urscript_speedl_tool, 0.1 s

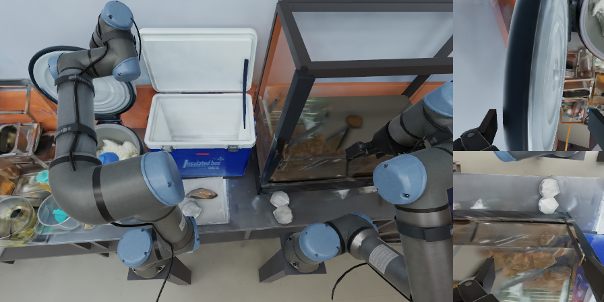R 414 606 366, -2 98 18, -99 0 -13, 87. L -471 569 739, -61 73 30, -11 30 -95, 88. Camera 1234, 1 84 54, 100 -2 0

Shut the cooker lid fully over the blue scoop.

speedl(in_tool([0.000, 0.000, 0.000, 0.00, 0.00, 0.00]), a=5) # right
rq_move(1) # right
speedl(in_tool([0.003, 0.056, -0.021, 0.06, -0.04, -0.14]), a=5) # left
rq_move(0) # left
